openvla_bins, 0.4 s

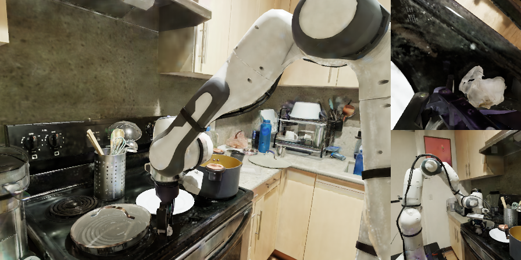R -89 305 694, -3 99 15, -10 15 -98, 75. Camera 441, 6 -98 -17

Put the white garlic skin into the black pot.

128 128 128 128 128 129 39
